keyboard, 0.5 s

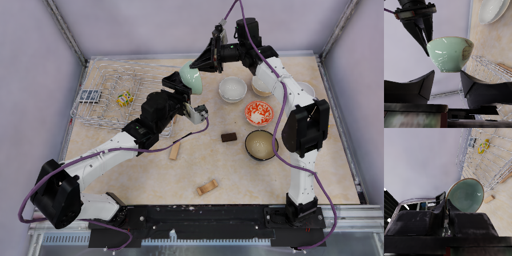R -13 640 586, -97 21 10, 22 97 5, 5. L -67 681 542, 48 19 85, -2 98 -21, 69. Camera 957, -3 88 48, 100 3 0

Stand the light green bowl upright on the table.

R> a7 f33 s4 i6 e1 l7 x5 L> a25 f3 s16 k1 e1 j1
